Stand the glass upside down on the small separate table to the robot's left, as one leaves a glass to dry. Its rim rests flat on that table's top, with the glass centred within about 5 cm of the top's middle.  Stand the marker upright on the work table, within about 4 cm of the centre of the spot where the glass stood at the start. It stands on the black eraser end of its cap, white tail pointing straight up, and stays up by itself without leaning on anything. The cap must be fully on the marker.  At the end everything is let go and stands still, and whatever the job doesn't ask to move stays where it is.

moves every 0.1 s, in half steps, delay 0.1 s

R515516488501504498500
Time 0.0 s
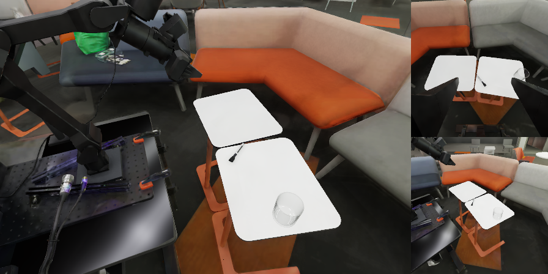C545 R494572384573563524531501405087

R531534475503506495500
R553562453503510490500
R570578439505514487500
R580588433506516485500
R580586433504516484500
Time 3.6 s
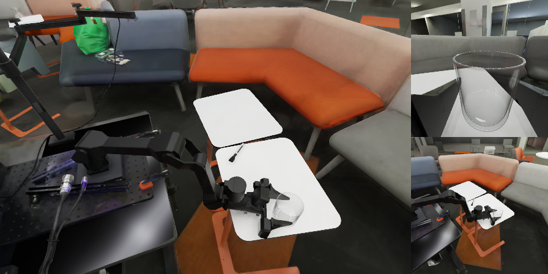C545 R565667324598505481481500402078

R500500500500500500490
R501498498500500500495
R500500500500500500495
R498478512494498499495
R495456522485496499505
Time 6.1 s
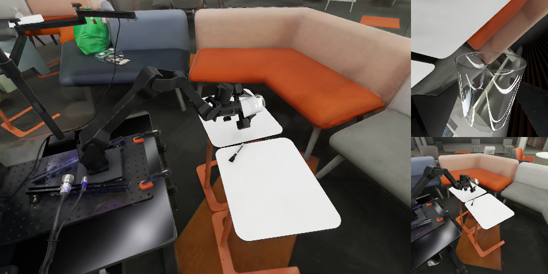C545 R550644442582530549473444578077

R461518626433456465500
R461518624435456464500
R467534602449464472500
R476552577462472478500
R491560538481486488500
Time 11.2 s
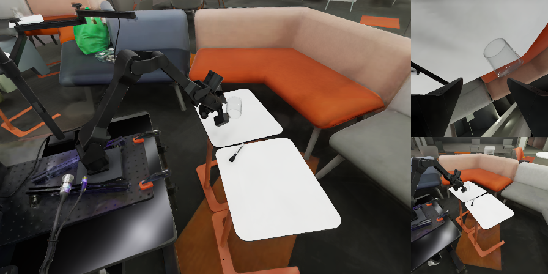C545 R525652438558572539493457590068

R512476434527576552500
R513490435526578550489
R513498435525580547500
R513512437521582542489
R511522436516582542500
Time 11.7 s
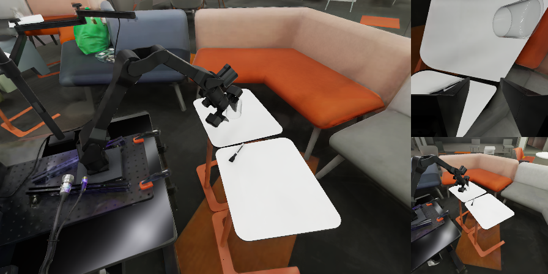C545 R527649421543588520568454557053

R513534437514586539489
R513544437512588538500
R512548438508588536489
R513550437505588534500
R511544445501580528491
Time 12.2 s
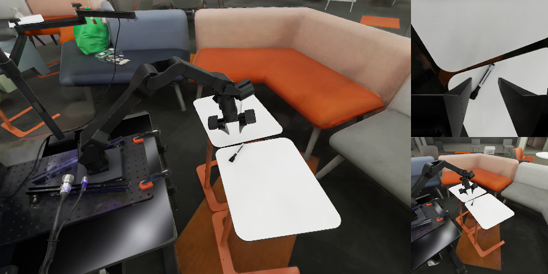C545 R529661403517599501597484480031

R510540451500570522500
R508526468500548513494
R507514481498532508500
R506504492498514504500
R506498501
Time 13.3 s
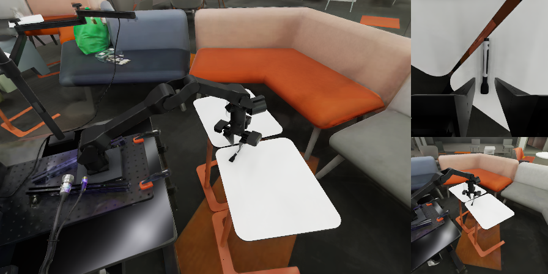C545 R530668396503600495582495444031

hold
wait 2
R503518499
R503538499
R504544497
R504540497
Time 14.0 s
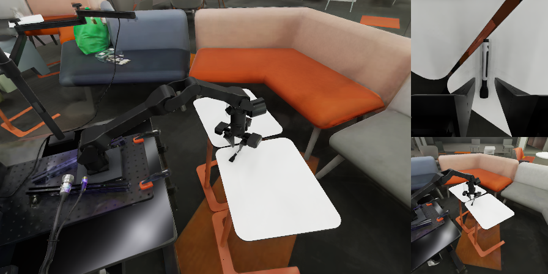C545 R530672396503600495582495444031

R504530497
R501522498
R500512500501500498483
R500506500500500500483
R500502500500500500486
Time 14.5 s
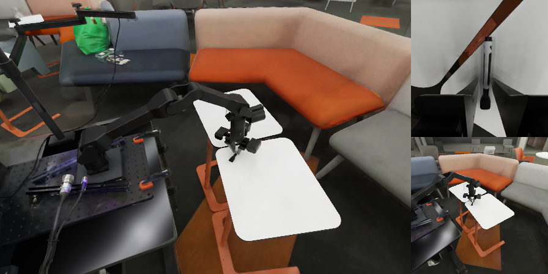C545 R530678396504600496582495444015

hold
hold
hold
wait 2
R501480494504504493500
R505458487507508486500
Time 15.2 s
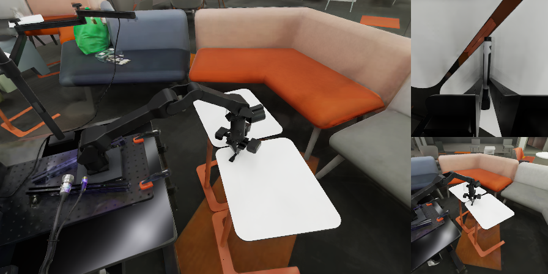C545 R530678395504600496582494444008

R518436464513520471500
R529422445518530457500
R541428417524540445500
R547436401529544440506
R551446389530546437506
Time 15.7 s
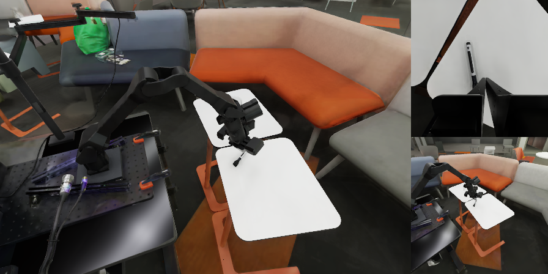C545 R537663382537593504562478425001

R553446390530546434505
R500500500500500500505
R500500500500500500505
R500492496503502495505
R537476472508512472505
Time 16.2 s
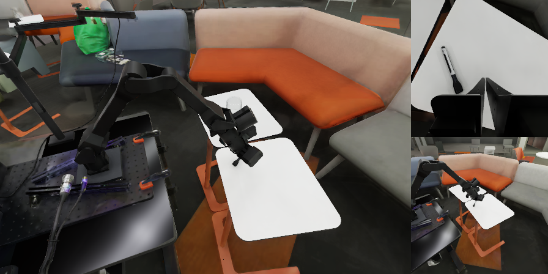C545 R539660370554584505544477413002

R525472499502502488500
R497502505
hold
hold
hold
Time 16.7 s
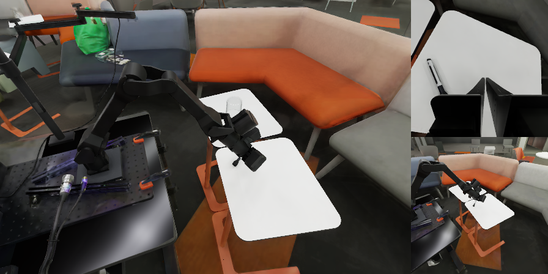C545 R543657368562578504538475411002

hold
R496508516494492511507
R491514534491484522507
R484526561482470540515
R478536577476462555512
R478536577476460555515
R479532566479464550507
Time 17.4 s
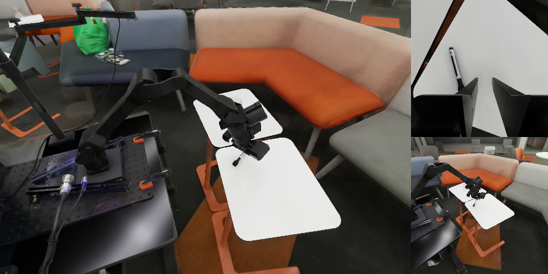C545 R540662381534594505563481425023

R488520545487474534509
R489512530491484522500
R495508513495492509500
R498502504
hold
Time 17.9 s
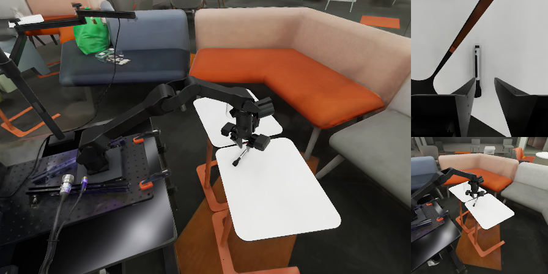C545 R538666390512599500578490439030

hold
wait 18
R487520500501502507500
R473540500500504513500
R480552499499504511500
R494554499
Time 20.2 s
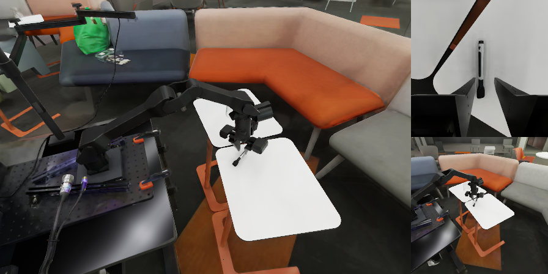C545 R535671389507600499578494438030

R502540501
R504526502
R502512501500500500484
R502504501501500498484
R500504500500500500485
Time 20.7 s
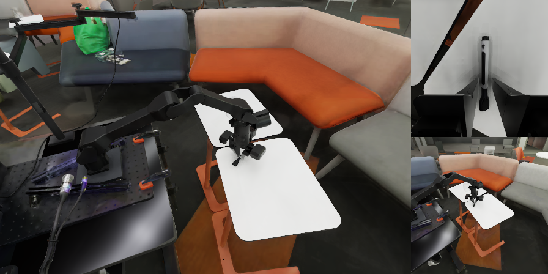C545 R534678389507600500578495437010

hold
hold
hold
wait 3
R504476493505504491500
R506450488507508483500
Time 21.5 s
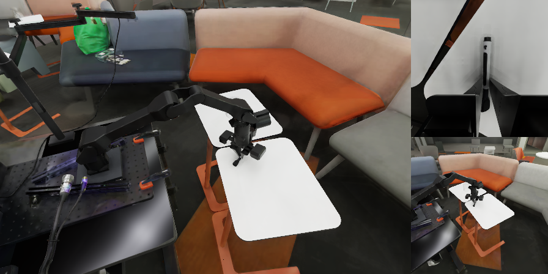C545 R534677389507600500577494437008

R520428461512522464500
R535416437520534448500
R546424407527544435500
R554428391528548429500
R556438383528548424500
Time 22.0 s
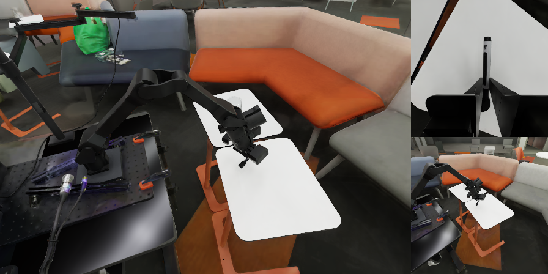C545 R542662374546589506553478418008

R555444380529546423500
R557464377530542421500
R559476373529540418500
R557494372526534419500
R555504373525530421500
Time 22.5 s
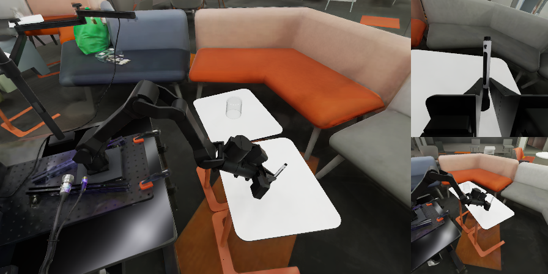C545 R558654340594532492497485401008

R548516394519522433500
R537526416515516445500
R522532457508510468500
R507534486504506488500
R504518502
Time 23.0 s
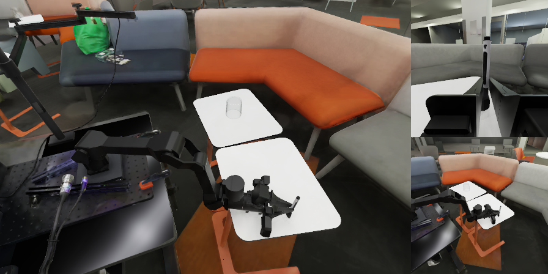C545 R566661323598496480480500402008

hold
R503494499
R501494498
R501496498
R503496499
hold
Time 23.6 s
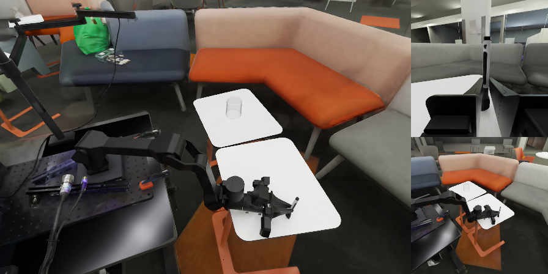C545 R566663323598496480480500402008

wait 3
R498506499
R498510499
R499514502
R499512502
R499506502
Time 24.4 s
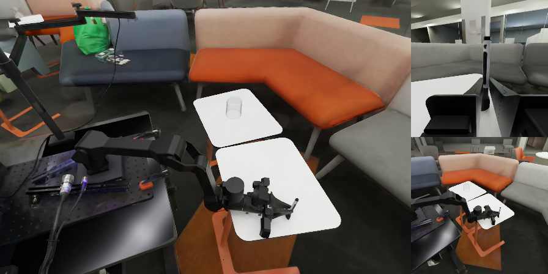C545 R566664323598496480480500402008

R500504500
R500504500
hold
R497504501
R497504501
R498504499
R500504500
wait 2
R500500500500500500507
R500500500500500500507
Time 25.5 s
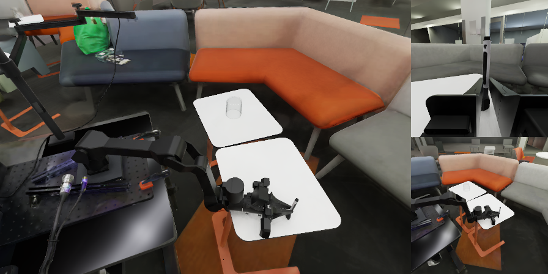C545 R566664323598496480480500402008

R498504499500500500525
R500500500498500499519
R482490504501500503522
R463484506503500508509
R455454508503500515525
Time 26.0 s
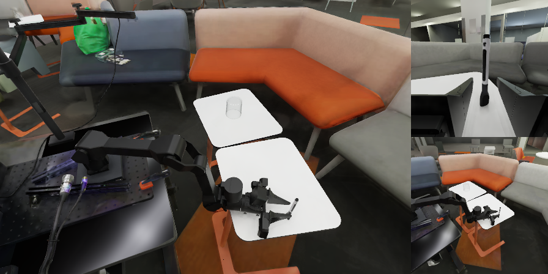C545 R564664324598498480480500402044

R458424507503500520516
R463406506503500520525
R468406506503500520512
R479430505503500515514
R486452502502500510500
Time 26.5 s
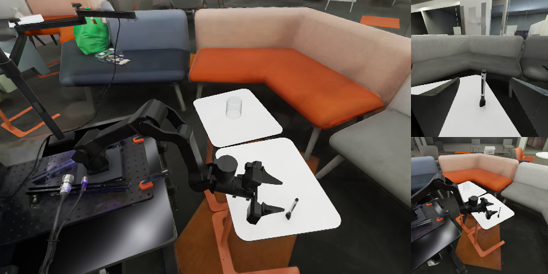C545 R555645325597514480480500402082

R493482501500500504505
R496494500
hold
hold
hold
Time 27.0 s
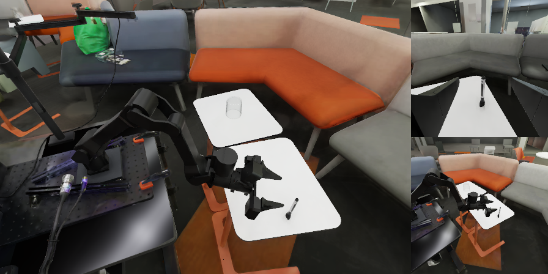C545 R553640326597517480480500402085

hold
hold
hold
hold
hold
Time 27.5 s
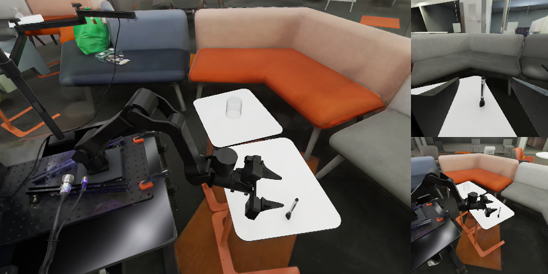C545 R553640326597517480480500402085

hold
hold
hold
hold
hold
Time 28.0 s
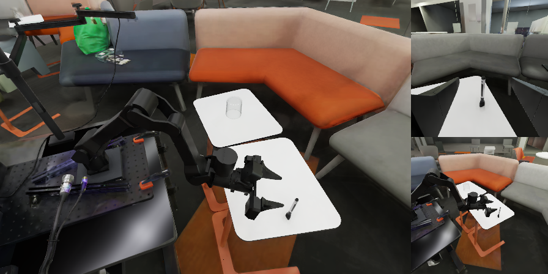C545 R553640326597517480480500402085

done
